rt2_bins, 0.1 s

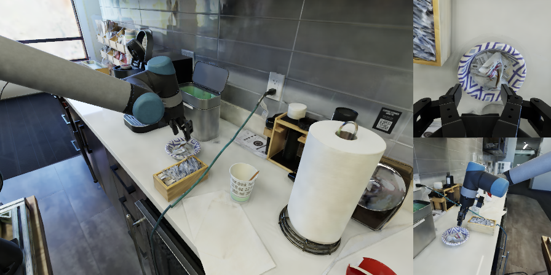R 637 16 119, 25 4 -97, -15 99 1, 57. Camera 234 -574 552, 57 63 -53, 75 -66 2

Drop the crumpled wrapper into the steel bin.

0 129 129 127 128 127 128 85
